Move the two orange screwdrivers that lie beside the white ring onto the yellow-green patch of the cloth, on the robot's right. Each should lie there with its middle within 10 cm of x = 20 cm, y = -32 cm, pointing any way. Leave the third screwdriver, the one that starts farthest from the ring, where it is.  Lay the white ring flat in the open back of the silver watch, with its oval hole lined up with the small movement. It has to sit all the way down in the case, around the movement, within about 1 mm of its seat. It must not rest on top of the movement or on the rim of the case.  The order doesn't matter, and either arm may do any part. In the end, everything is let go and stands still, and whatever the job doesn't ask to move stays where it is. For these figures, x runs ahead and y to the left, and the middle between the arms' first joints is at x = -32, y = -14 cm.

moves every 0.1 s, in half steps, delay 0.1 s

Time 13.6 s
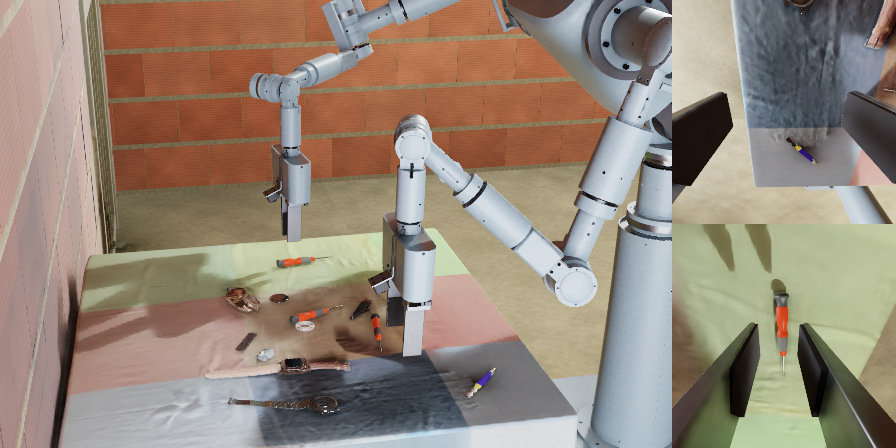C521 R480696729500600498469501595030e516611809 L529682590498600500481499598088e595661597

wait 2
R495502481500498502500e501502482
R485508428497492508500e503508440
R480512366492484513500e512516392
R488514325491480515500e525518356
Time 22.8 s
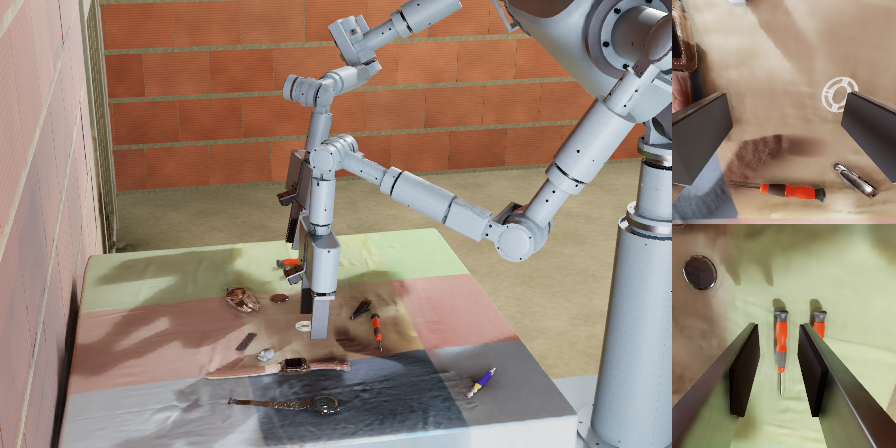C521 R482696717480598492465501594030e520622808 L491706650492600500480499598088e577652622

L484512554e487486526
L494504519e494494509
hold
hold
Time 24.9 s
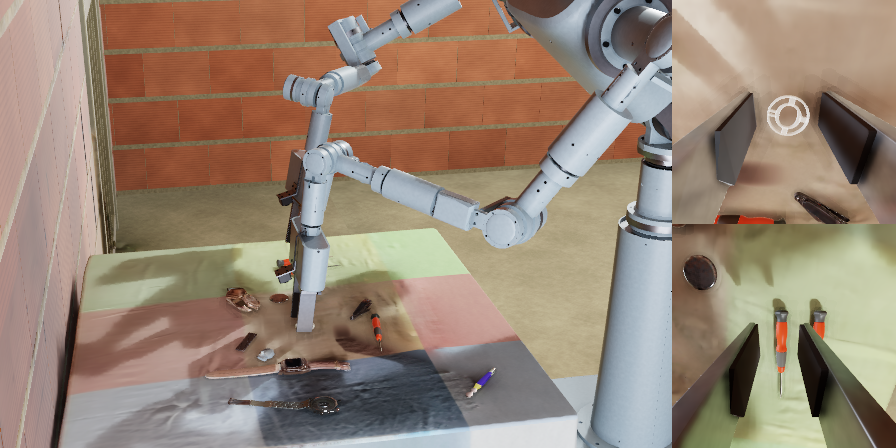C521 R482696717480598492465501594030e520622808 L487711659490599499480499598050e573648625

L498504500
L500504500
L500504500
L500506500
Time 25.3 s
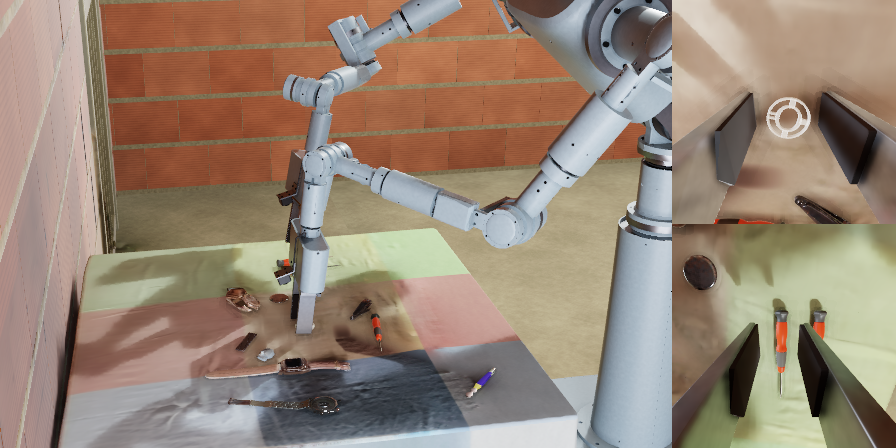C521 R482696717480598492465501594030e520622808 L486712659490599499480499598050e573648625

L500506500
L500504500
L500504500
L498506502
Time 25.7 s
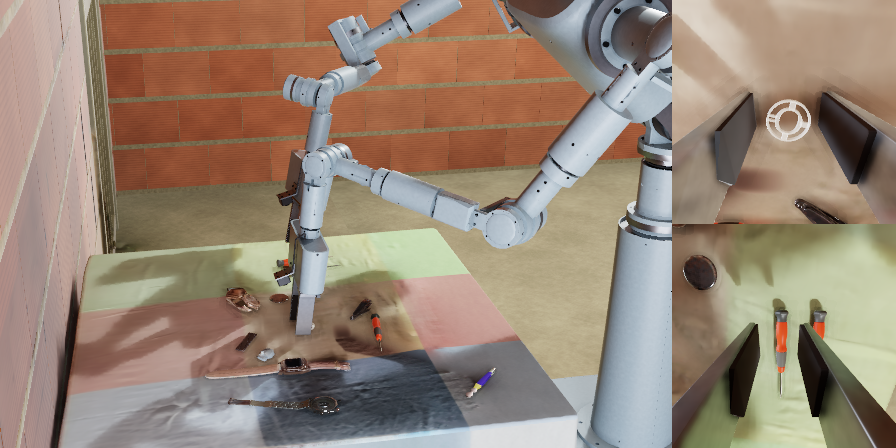C521 R482696717480598492465501594030e520622808 L486712659489599499480499598050e573648625

L500500500
L500500500
hold
L500500500
L500498500
L502496500
hold
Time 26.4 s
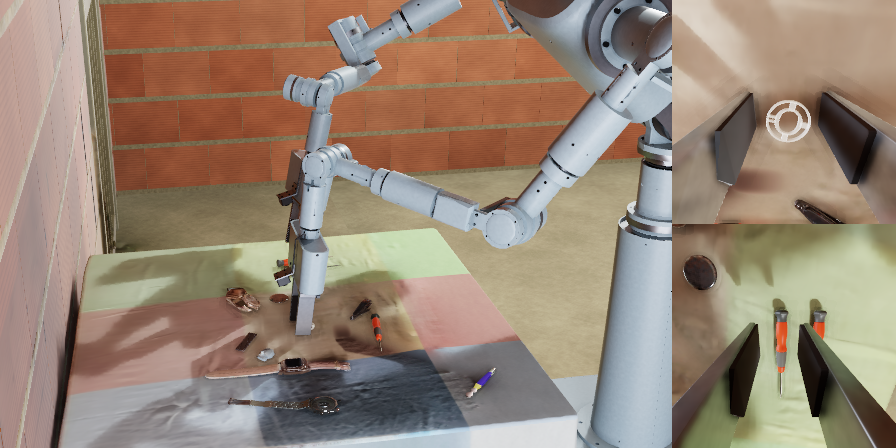C521 R482696717480598492465501594030e520622808 L486713659489599499480499598050e573648625

hold
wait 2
L500500500500500500495
L500500500500500500495
L500500500500500500493
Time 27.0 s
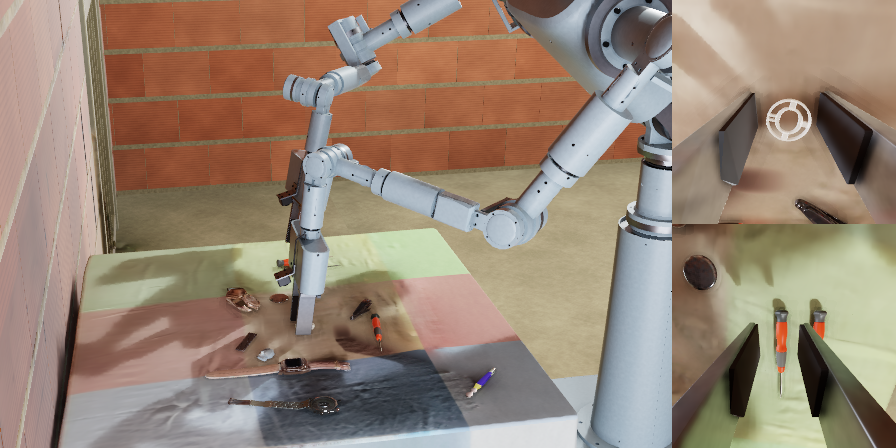C521 R482696717480598492465501594030e520622808 L486713659489599499480499598047e573648625

L500500500500500500493
L500500500500500500493
L500500500500500500493
L500500500500500500493
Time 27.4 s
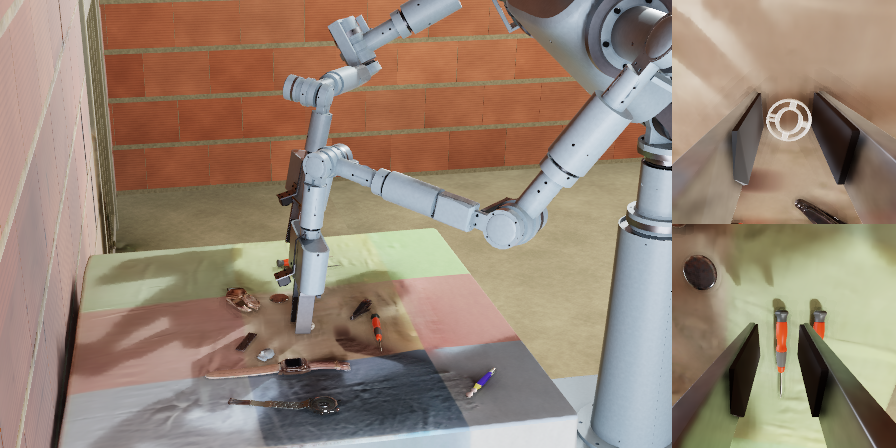C521 R482696717480598492465501594030e520622808 L486713659489599499480499598037e573648625

L500500500500500500493
L500500500500500500493
L500500500500500500495
L500500500500500500495
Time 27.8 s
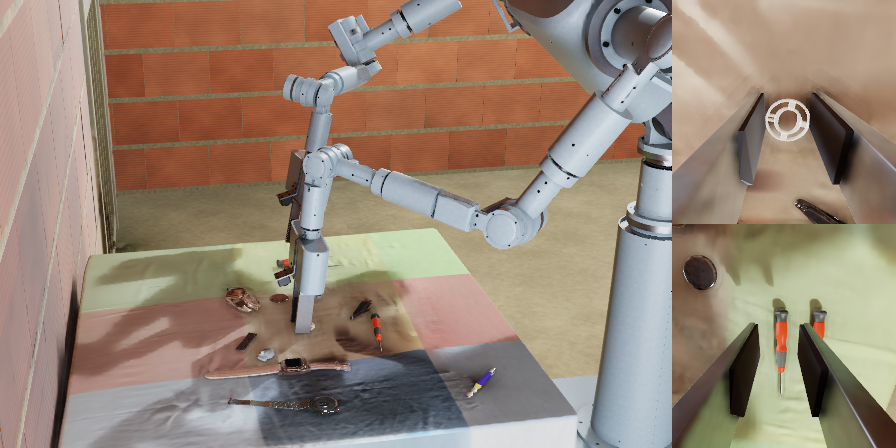C521 R482696717480598492465501594030e520622808 L486713659489599499480499598034e573648625

L500486500500500500506
L500470500
L498436502
L498408502
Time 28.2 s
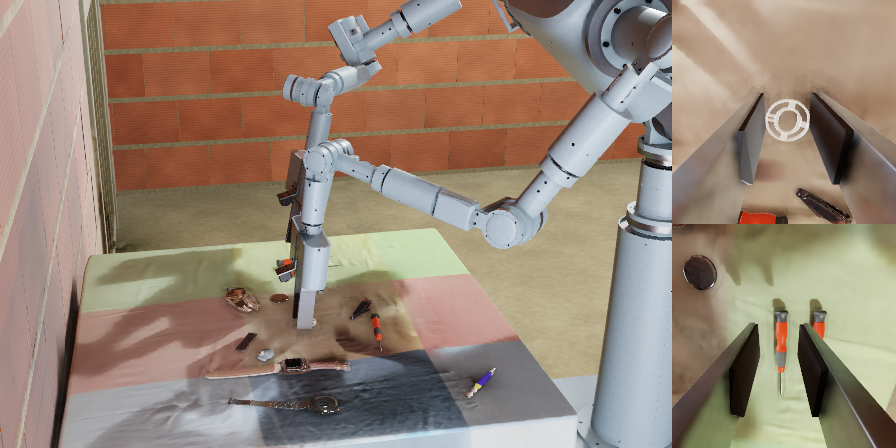C521 R482696717480598492465501594030e520622808 L487708658490600498480500598034e573648626

L497444508
L499486506
hold
hold
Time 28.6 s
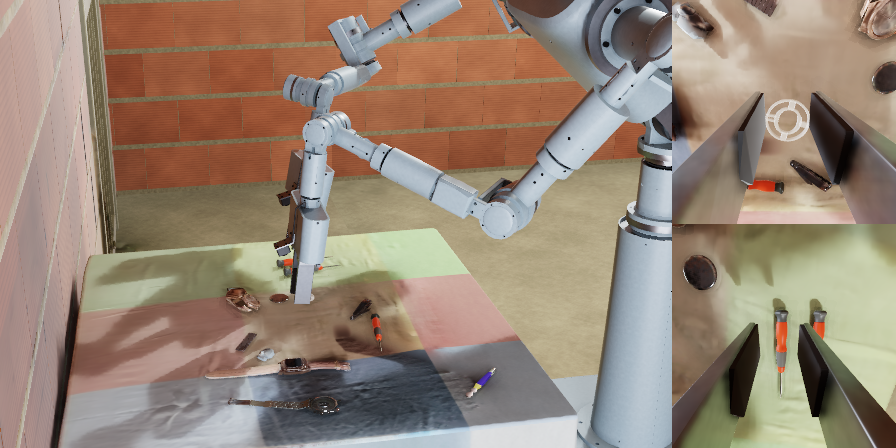C521 R482696717480598492465501594030e520622808 L486698659489599499481499598034e573647632

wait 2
L501504482e503504492
L510514433503502496500e512518466
L524522372503504494500e527530434
L537522324503506496500e540540406
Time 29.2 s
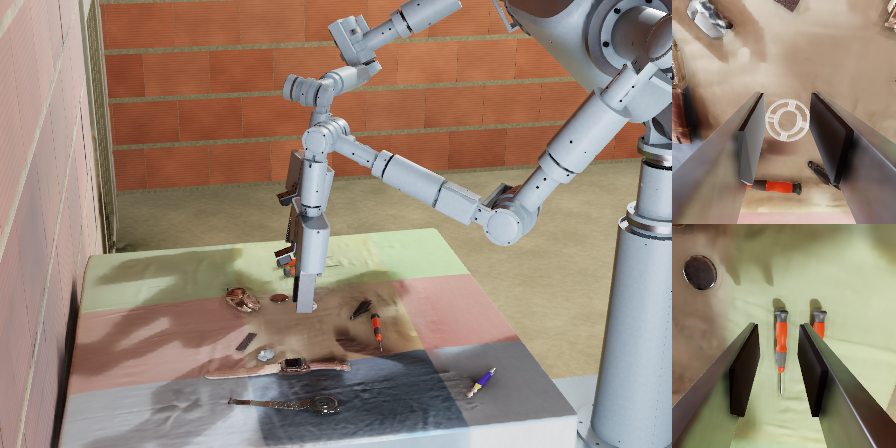C521 R482696717480598492465501594030e520622808 L488700649491600500483498598034e575649627

L548514297502506498500e550540393
L555500291500506502500e555532392
L556486307495508505500e555524400
L549482346495508505500e545514421
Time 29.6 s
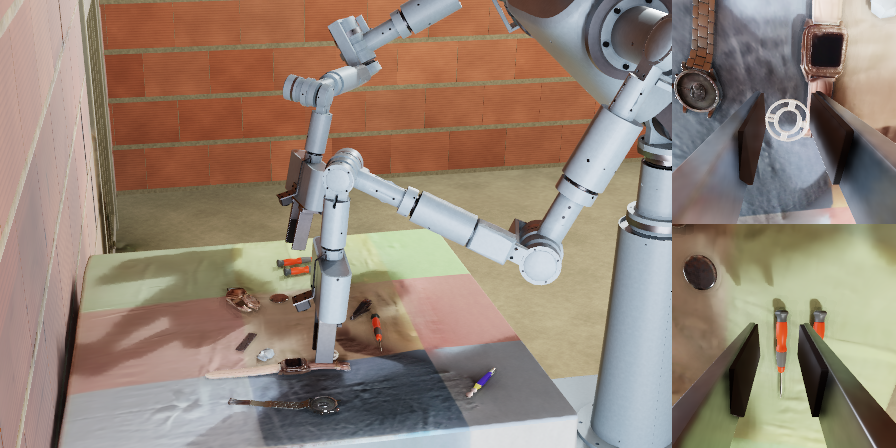C521 R482696717480598492465501594030e520622808 L498701607491600501489498599034e585656607

L531486408e527506452
L513494464e510502481
L501498494
hold
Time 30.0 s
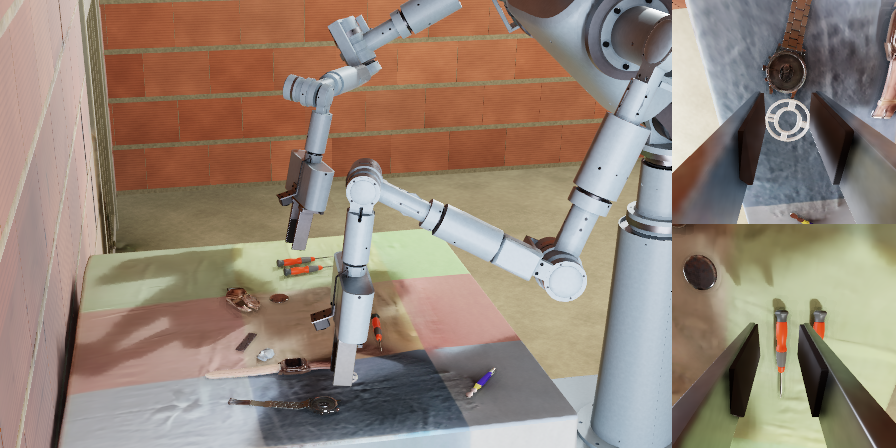C521 R482696717480598492465501594030e520622808 L504699590490599500491499600034e591658597

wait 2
L487512502e494496501
L459536503e479488502
L442550504498498500500e469482502
L457540504e475484503
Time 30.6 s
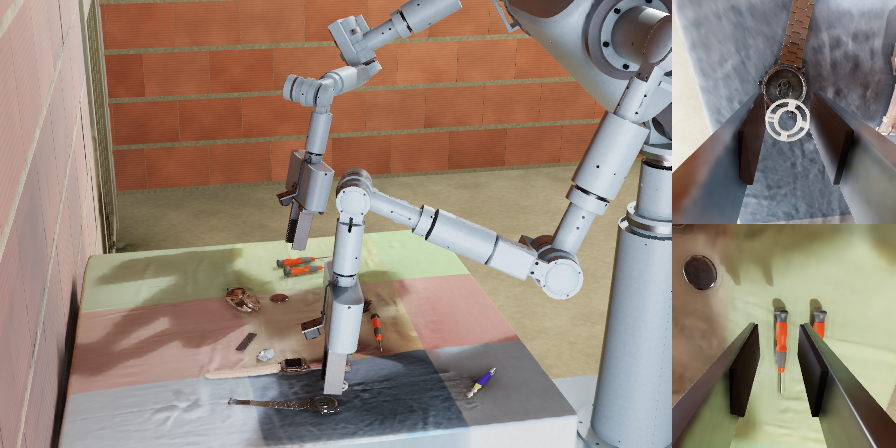C521 R482696717480598492465501594030e520622808 L498704590489599500491499600034e589657597

L484516501e489494502
hold
hold
hold
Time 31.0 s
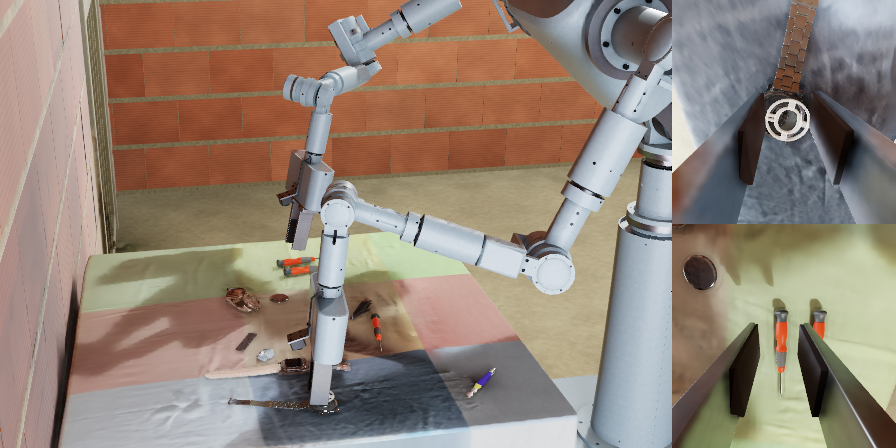C521 R482696717480598492465501594030e520622808 L495708591490599499491500600034e586655597

hold
L500500500
L500502498
L501504496
L501504496
L500504498
L503504496
L503504496
L501504496
L500504498
L502502498
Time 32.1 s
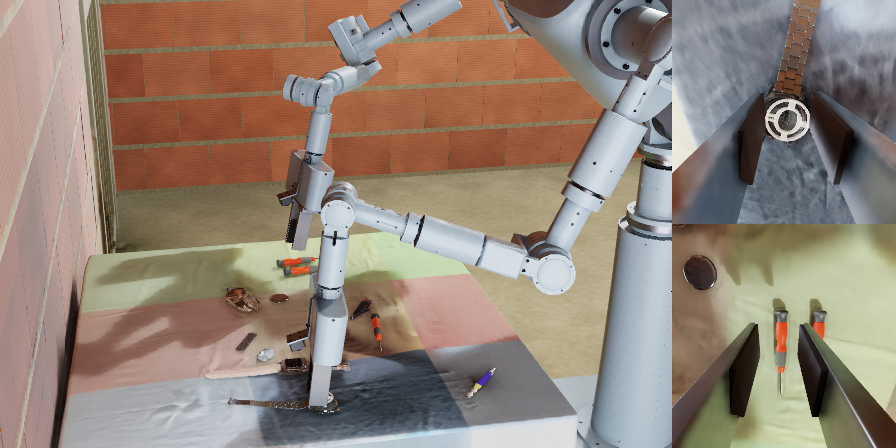C521 R482696717480598492465501594030e520622808 L494709591489599499491500600034e586655597

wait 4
L500502498
L500502498
L500504498
L501504496
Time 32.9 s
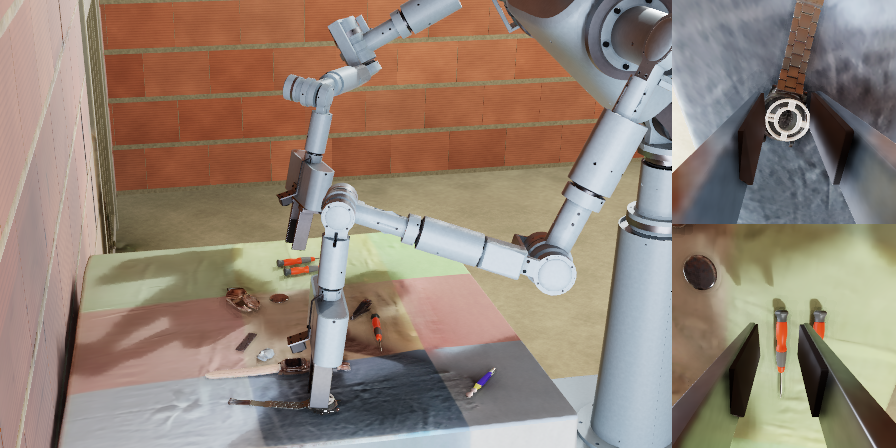C521 R482696717480598492465501594030e520622808 L495709590489599499491500600034e587656597

L501504496
L501504496
hold
hold
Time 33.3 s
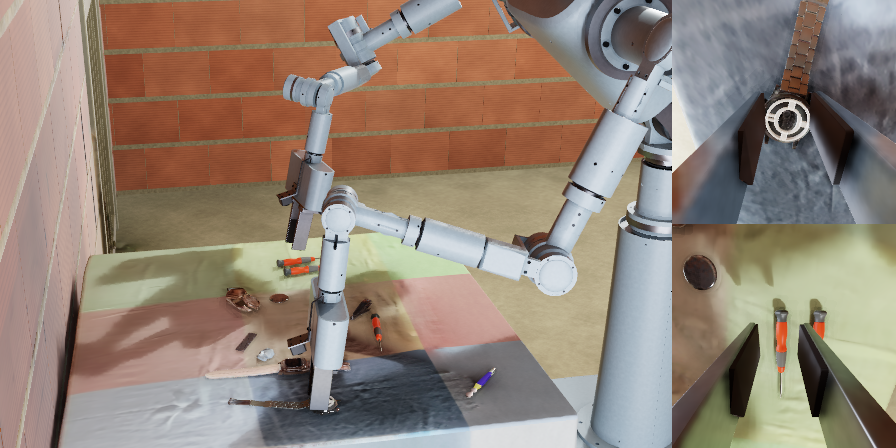C521 R482696717480598492465501594030e520622808 L495710589489599499491500600034e587656597

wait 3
L500502500
L500504498
L502502498
hold
hold
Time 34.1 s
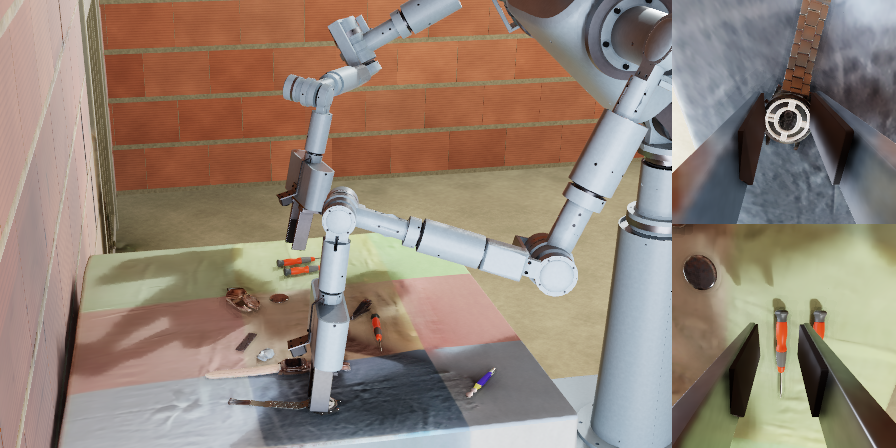C521 R482696717480598492465501594030e520622808 L495710589489599499491500600034e587656596

hold
L500500500500500500514
L500500500500500500509
hold
hold
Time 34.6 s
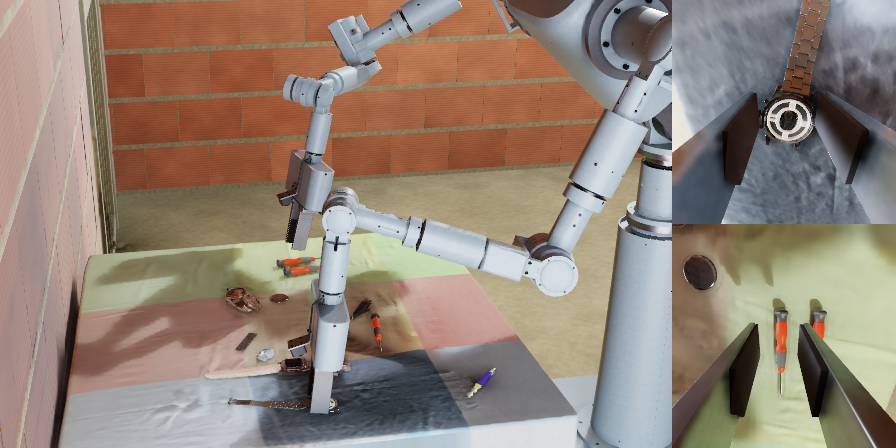C521 R482696717480598492465501594030e520622808 L495710589489599499491500600044e587656596

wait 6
L500480500
L500460500
L498430500
L498404502
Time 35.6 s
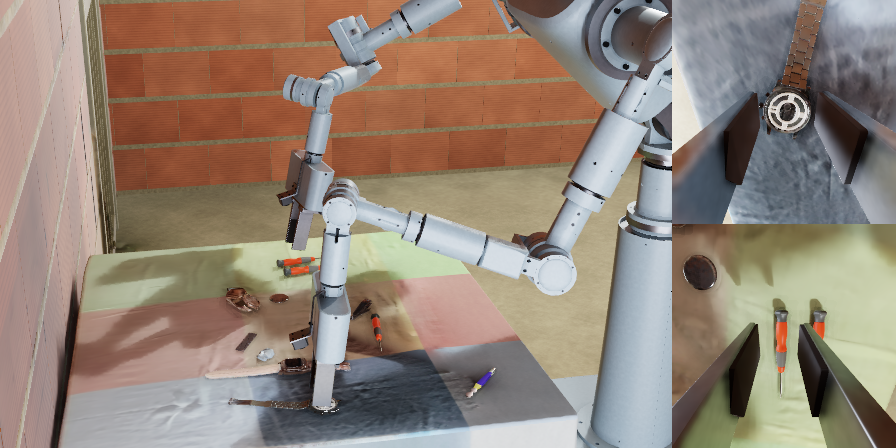C521 R482696717480598492465501594030e520622808 L496705589490600499491500600044e586655596

L494440501
L494484499
hold
hold
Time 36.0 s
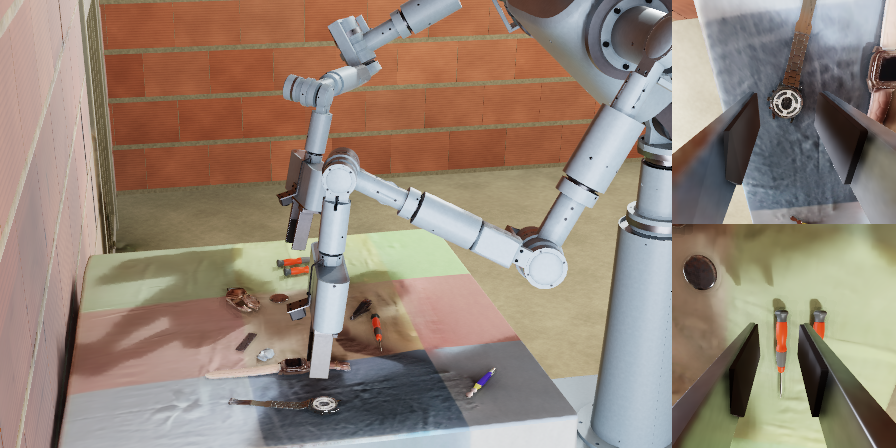C521 R482696717480598492465501594030e520622808 L495694589489599499491500600044e582652596

hold
hold
hold
hold
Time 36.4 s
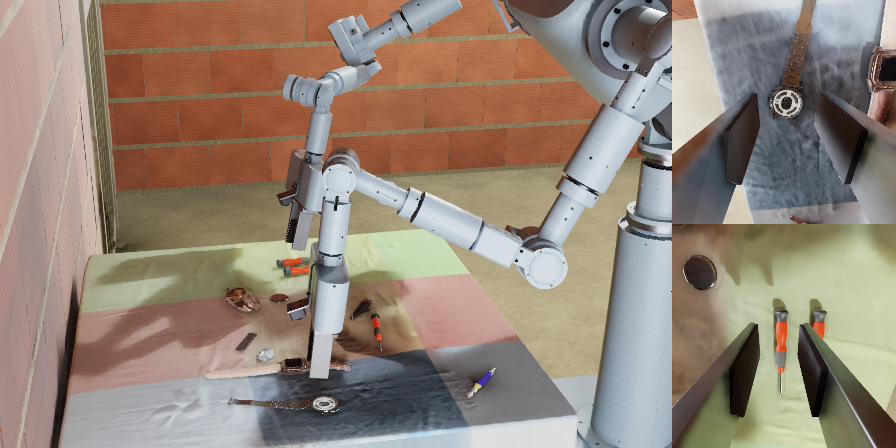C521 R482696717480598492465501594030e520622808 L495694589489599499491500600044e582652596

hold
hold
hold
hold
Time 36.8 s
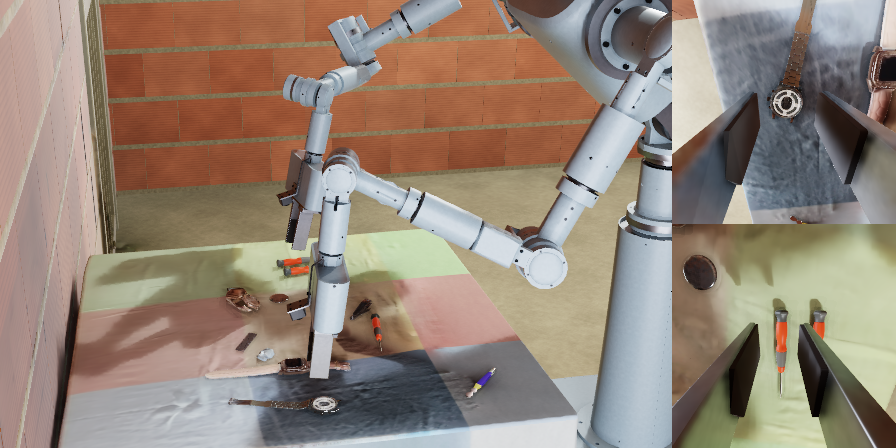C521 R482696717480598492465501594030e520622808 L495694589489599499491500600044e582652596

hold
hold
hold
hold
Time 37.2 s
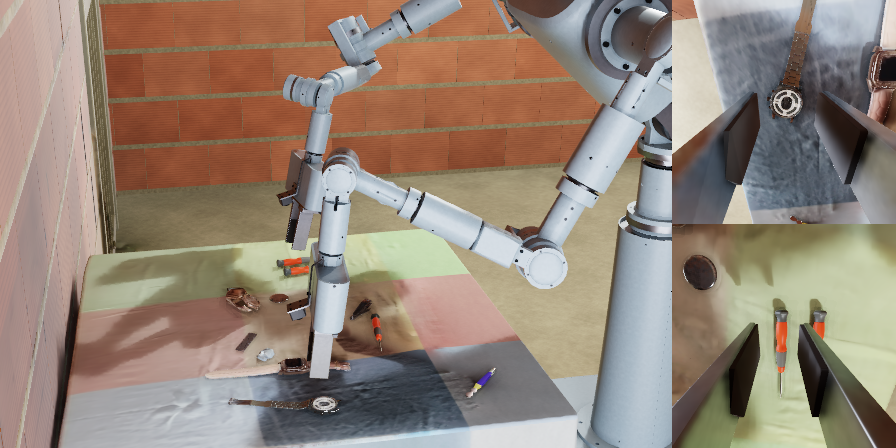C521 R482696717480598492465501594030e520622808 L495694589489599499491500600044e582652596

done
